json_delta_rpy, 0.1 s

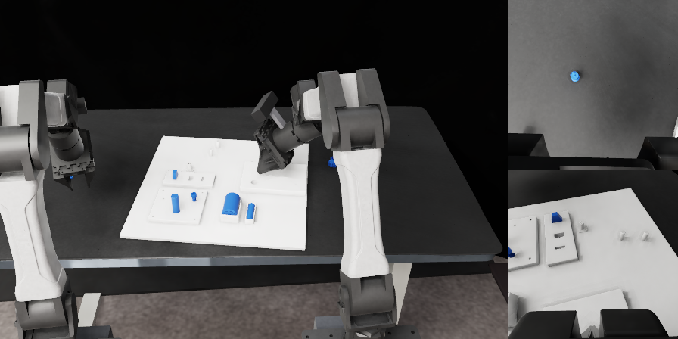R 466 -111 32, 27 73 -62, 93 -36 -2, 0. L 399 291 59, 50 10 -86, 22 -98 1, 33. Camera -542 -43 776, 81 -4 -59, -5 -100 0

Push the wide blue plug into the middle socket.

{"left": {"position": {"x": -6.0, "y": 17.4, "z": -2.1}, "rotation": {"roll": 0.1, "pitch": 0.4, "yaw": 1.8}, "grip": 0.40}}
